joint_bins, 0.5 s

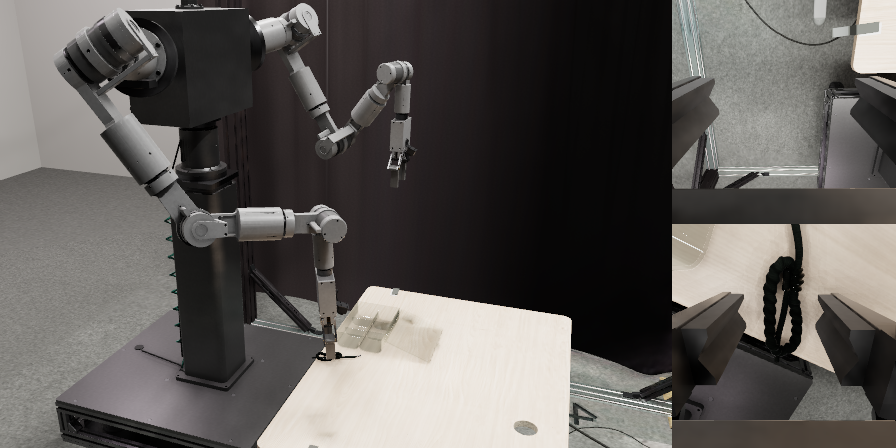R joints 126 -96 -112 -54 14 82 14, 358 -127 31, 5 2 -100, 44 -90 0, 43. L joints 58 89 -94 -109 -12 139 -22, 367 462 296, -1 -1 -100, 0 -100 1, 74. Camera 849 -1408 860, -33 88 -34, 94 35 0

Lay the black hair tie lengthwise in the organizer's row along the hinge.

130 130 119 131 134 124 133 136 128 128 128 128 128 128 128 255
